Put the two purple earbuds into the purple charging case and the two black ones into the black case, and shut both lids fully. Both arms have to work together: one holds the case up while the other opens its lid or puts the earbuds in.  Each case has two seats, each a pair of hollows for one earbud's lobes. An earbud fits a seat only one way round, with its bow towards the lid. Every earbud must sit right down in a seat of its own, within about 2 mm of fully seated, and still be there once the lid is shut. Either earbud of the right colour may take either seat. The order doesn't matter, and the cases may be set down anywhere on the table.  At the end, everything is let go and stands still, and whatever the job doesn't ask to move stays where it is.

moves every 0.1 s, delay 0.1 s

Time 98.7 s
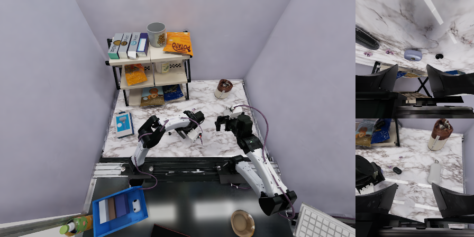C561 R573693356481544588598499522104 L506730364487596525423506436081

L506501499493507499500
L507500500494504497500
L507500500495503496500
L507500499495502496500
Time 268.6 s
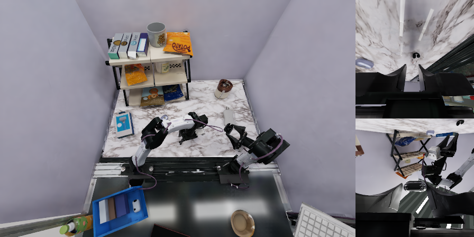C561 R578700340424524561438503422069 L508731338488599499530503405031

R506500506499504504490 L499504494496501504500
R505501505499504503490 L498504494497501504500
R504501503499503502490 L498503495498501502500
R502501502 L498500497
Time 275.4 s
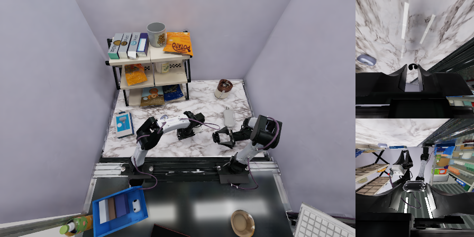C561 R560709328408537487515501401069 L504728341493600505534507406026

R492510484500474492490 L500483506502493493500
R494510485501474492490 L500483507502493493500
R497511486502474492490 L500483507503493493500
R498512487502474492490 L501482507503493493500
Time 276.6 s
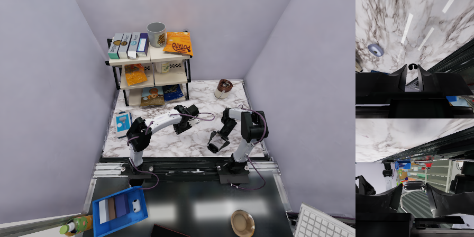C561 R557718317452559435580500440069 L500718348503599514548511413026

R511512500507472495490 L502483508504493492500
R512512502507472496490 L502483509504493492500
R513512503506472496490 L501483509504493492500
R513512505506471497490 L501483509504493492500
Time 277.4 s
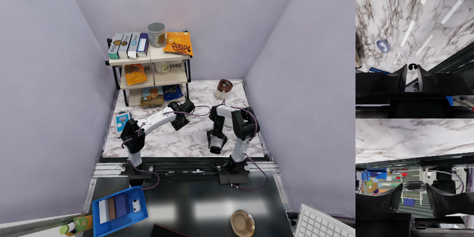C561 R561723319492571430599500489069 L498711353509597521557513419026

R519508510504470499490 L503483510504493491500
R520507510503470499490 L503483510504493491500
R521506511502469499490 L503483510504493491500
R522505511502469499490 L503483510504494491500
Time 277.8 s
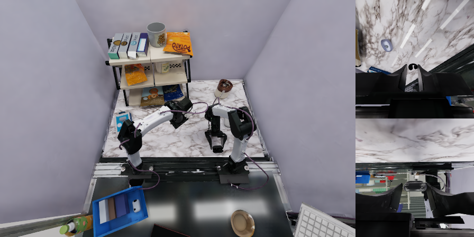C561 R565725321508574433599500511069 L497708355511596525561513421026

R522503512501468499490 L503482510504494491500
R522502512500468499490 L503482511505494491500
R521500514500468498490 L503482511505494491500
R521500515499468498490 L503481512505494490500
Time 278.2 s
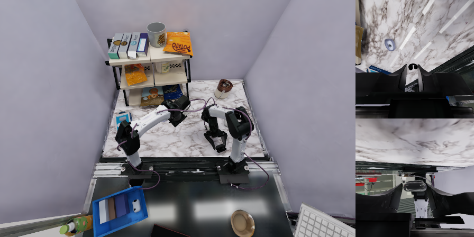C561 R569726323525575439593499538069 L496705357514595528565513425026

R519499516498469497490 L504481511505494491500
R517498517498472497490 L504483511504494491500
R514498516498476497490 L505485509504495492500
R512498516498478497490 L506485509504495492500
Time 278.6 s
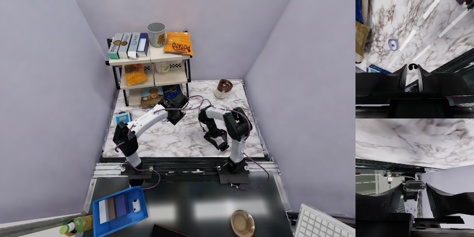C561 R574726326542575449578499562069 L494703359516593532569513428026

R510497515498479497490 L506483510504496491500
R509497516498479497490 L506483510504496491500
R508497514498482497490 L506484509504496491500
R506498512498487497490 L508485507504497492500
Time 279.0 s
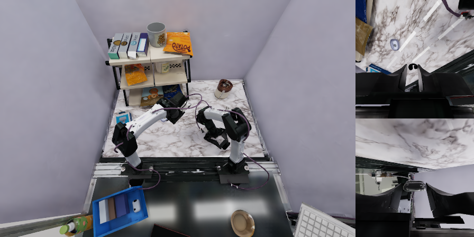C561 R576725328550575456567499574069 L493701360517593534571513431026

R505499509498491497490 L509487506503498493500
R504499508499493497490 L509489505503499493500
R503499506499494497490 L509490505502499494500
R502499506499495497490 L508490505502499494500
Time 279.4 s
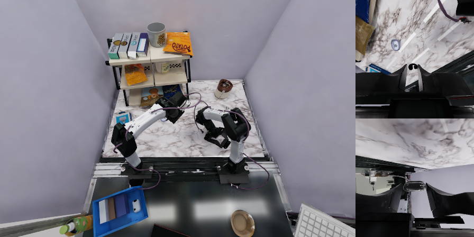C561 R576725329552574458564498577069 L493700361518592535572513431026

R502499505499496498490 L508490504502499494500
R502499503 L507491504502499495500
R502498501 L506492503501500496500
R501498500 L505493502501500497500
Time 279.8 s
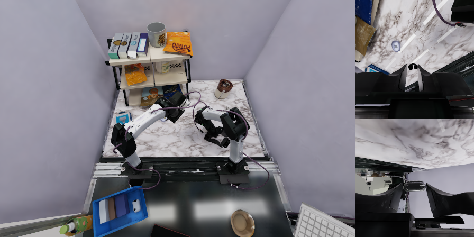C561 R577725331555573460561498579069 L494699362520591537573512433026

L504496501
L502498500
hold
R500499505500493499490 L499497502501499499500
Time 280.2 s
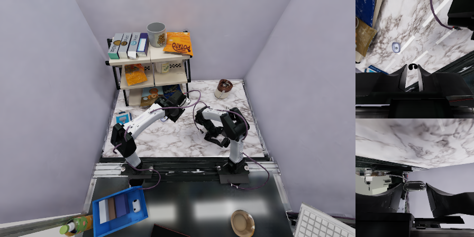C561 R577725331556573460561498580069 L495698362521590538573511433026

R501498511499485498490 L497494504502498498500
R501496517498478497490 L496491507503497497500
R500495520498474497490 L496488508504496496500
R499495523498473496490 L496488509504495496500
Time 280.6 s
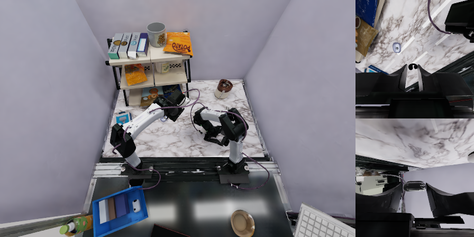C561 R576724334563571468547498588069 L494696363522589540575510435026

R497494524498472495490 L497488509504495495500
R494494527498472494490 L497488509504495496500
R492493527498472494490 L497488509504495496500
R488492528499472493490 L497488509504495496500
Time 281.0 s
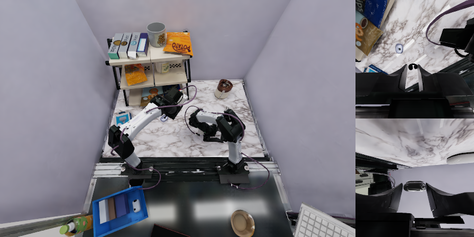C561 R574722340572568485521498598069 L493693366524587544579509439026

R485491529500472493490 L497488509504495496500
R480491529500472493490 L496489510504495496500
R478491529500472493490 L496488510505495496500
R474491528501472492490 L497488510505495495500
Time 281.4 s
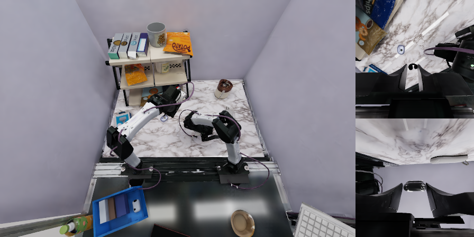C561 R568720348577564505495498600069 L492689368526584547582507443026

R471490528501472492490 L497488510505495495500
R465490528502471491490 L498488509505495496500
R461490527503472491490 L498489508505495496500
R458489526504473491490 L500491506505495496500
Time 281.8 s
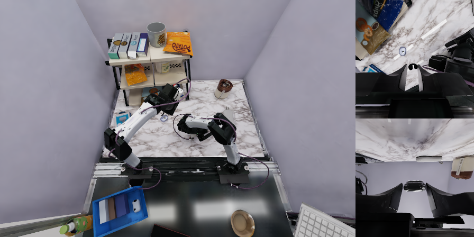C561 R558718354576559527468499595069 L491686370528581551584505447026

R456489524504473492490 L500491505505495496500
R467491519504480494490 L500494504504495497500
R466491516505481494490 L500497502504495498500
R463491516505481494490 L500500500503495499500
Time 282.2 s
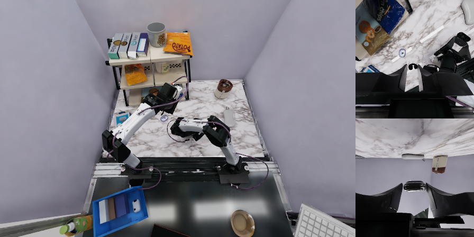C561 R547716359572554544448500585069 L492682370530578555586502449026

R462492515505482495490 L500503499503495500500
R458492513506481495490 L500505498503495500500
R456491512506481495490 L501507496503495501500
R456491513507482495490 L502509495502495501500
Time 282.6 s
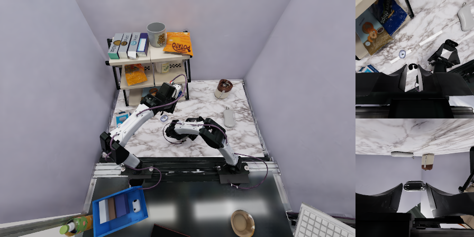C561 R535714362566549557434500575069 L492680370531574559588501453026

R454490511507482495490 L503509495503495501500
R453489510507483495490 L502509495503495501500
R454488509507484496490 L502510495503495501500
R453488508507484496490 L502510496503495501500
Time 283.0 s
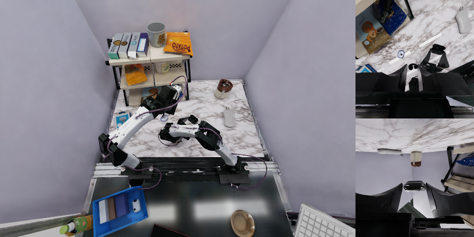C561 R521712364557544569423500564069 L493679368531572562589500455026

R452487507507484496490 L502511497503495501500
R454487507507484496490 L502512497503495501500
R454487506507485497490 L501515498503495502500
R458488505507486497490 L501517499502496502500
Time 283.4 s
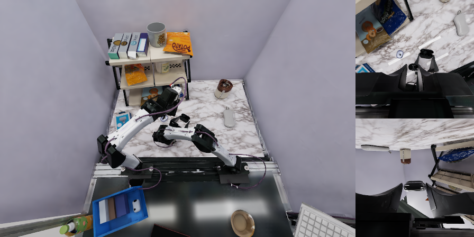C561 R508710365548540578415502552069 L494680366531570564591499458026

R460489505508488499490 L501517501502496502500
R465491505507490500490 L500516502502496502500
R473493505507492501490 L500514501502497503500
R478494505507493502490 L500517502502498503500
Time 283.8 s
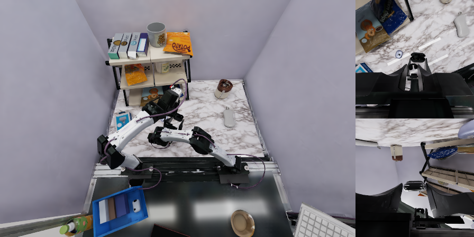C561 R499708365542537583410504543069 L495682366530569566592499460026

R481493504507494502490 L500519502501498503500
R481494504506495503490 L499522503501498503500
R481494503506496504490 L499522503501498503500
R482494503506496505490 L499521503501498503500
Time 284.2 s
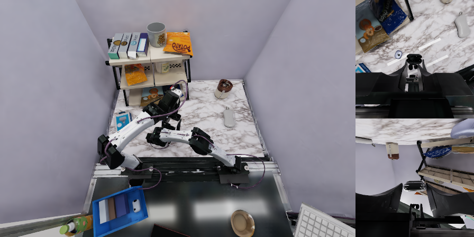C561 R496707366539536585409506540069 L495685366530569566592498460026

R483495503506496504490 L499520503501498503500
R484495502506496504490 L499519504501498503500
R486495503506497505490 L498518503501498503500
R488495502506497505490 L498516503501498504500
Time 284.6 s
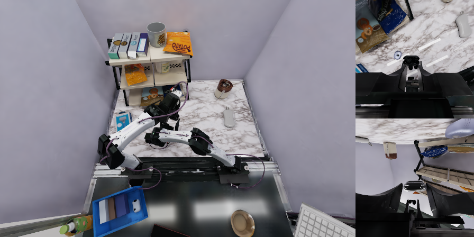C561 R493707366537535586408506538069 L496687367530568566592498460026

R490495502506498505490 L497515502501498504500
R491495502506498505490 L497513502500498504500
R492495502506499505490 L497514501500499504500
R492495502506499505490 L496514501500499504500
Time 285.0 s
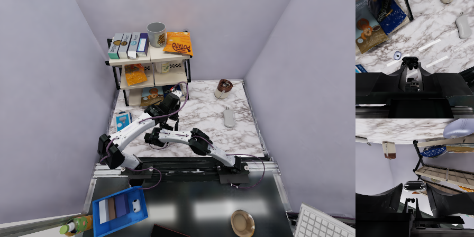C561 R492707366537535586407506537069 L496687367530568567592498460026

R493496502506499505490 L497513500500499504500
R495498501504499504490 L498509500500499503500
R497499501503500503490 L500504501
L501502501
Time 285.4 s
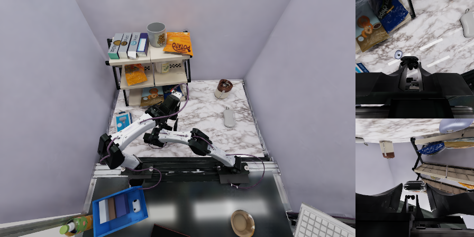C561 R490706366534532588407501536069 L495690367527568568592501462026

L501503500
L500503499
L500503499
L500503499
L500503500
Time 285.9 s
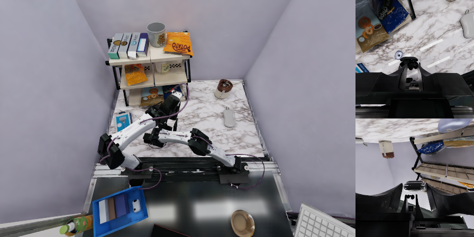C561 R490706366534532588407500536069 L495690368527568568592501462026

L500502499
hold
hold
hold
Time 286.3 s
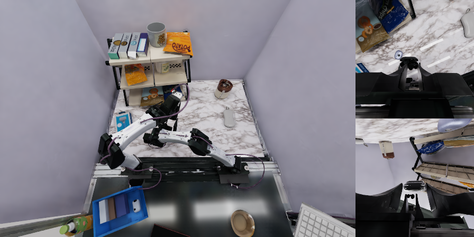C561 R490706366534532588407500536069 L495690368527569568592501462026

hold
hold
L500492498
L500484497501501501500
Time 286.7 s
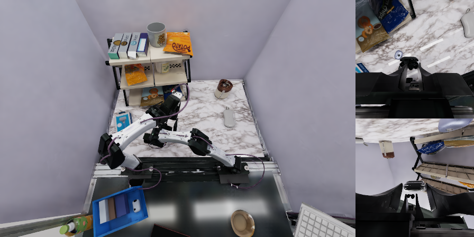C561 R491706366535532588407501536069 L495690368527569568592501462026

R506504500500498500490 L489482495496500503500
R511506501500497500490 L478479496493499503500
R518507501500495499490 L465486497487498504500
R518493502502493504490 L455498496481497506500
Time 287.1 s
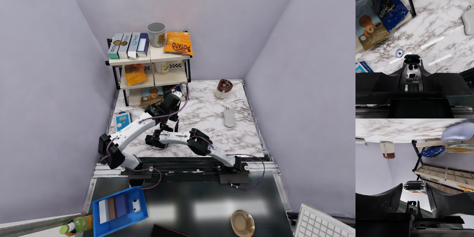C561 R494714365535531588407509534069 L492686367525572565593502462026

R510480503503494508490 L462505493482498506500
R507480505504494508490 L467514489481500506500
R504481508505494507490 L469520487480501505500
R508485507505495505490 L472518489481501503500
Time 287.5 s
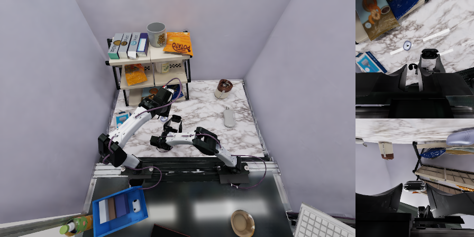C561 R498712364529532591404506528069 L480691366517584552594502466026

R507482508505496504490 L471522490481499503500
R503477510506497506490 L473526488481499503500
R503477509506497506490 L477527487482500503500
R504477508506498505490 L476534485480499503500
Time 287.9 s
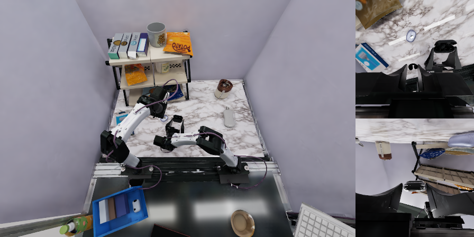C561 R500713365525530592403507524069 L471698366511591539595502469026

R503477508506499505490 L475540482479499504500
R502477509507499505490 L476541481478499504500
R503477508506500505490 L476541481478499504500
R504477508506500504490 L477540482479498504500
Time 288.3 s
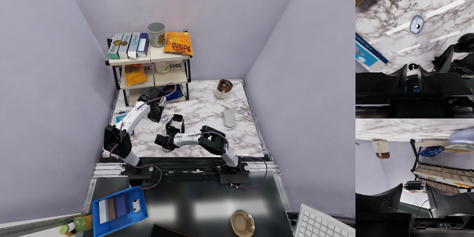C561 R500712366523528593403507522069 L464710363505597522596502472026

R503476507506501505490 L477539481479498503500
R503475507506501505490 L477540480479498503500
R503476506506501505490 L478539481479497503500
R504476506505502504490 L480535483481497503500
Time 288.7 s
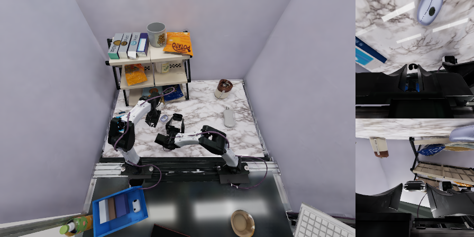C561 R499710367522526594402506521069 L456723359498600504597503474026

R505476506505502504490 L483532485483498502500
R505476506505502504490 L486526486486498501500
R504476506505502504490 L488522488488498500500
R503476505505502505490 L490517489490498500500
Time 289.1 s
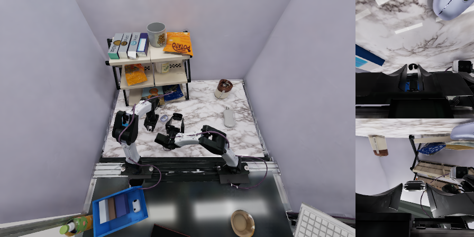C561 R500710367523524594403507522069 L452733357495599491597503476026

R503475505505503505490 L494514491492499499500
R502475505505503506490 L496511491494499499500
R502475506505503506490 L498510491495499498500
R504479505504503505490 L498506491495499498500
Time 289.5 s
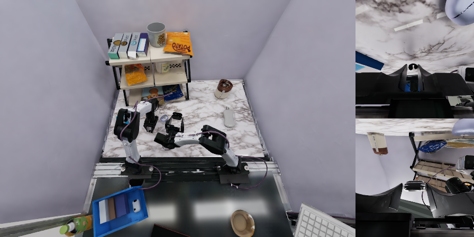C561 R499707368523523595403505523069 L451737357494599489597503476026

R505482505504502504490 L498506492495499498500
R504482505504502504490 L499507492495499498500
R504483505504503504490 L499508492495499498500
R504483505504503505490 L498508491495499499500
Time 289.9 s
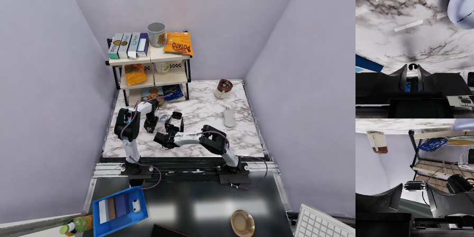C561 R499706368524522595403506523069 L451739357494599489597503476026

R504483505504502505490 L499505491495499499500
R505486504503502504490 L499502491495498498500
R505488504503502504490 L499500491495498498500
R505488504503502504490 L498500491495498499500
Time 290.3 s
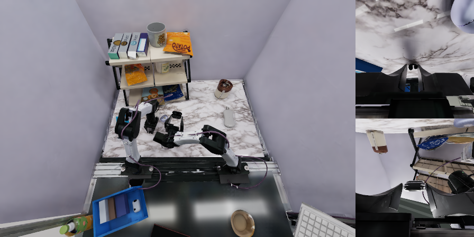C561 R499705368524522595403505524069 L451741357494599489597503476026

R505488504503502503490 L498500490495499499500
R504489502502501503490 L498500490495498499500
R502490501502500503490 L498500490495499499500
R501493499 L499499492495499499500
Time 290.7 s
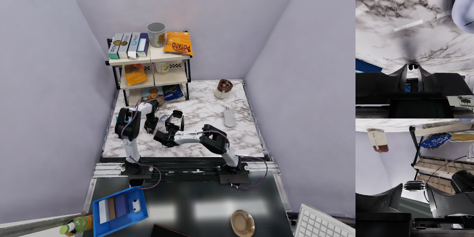C561 R500703369525520595403502525069 L451741357495599488597502476026

R500497499 L499498493496499499500
R499502499 L500498495
R499504499 L500498498
R499505499
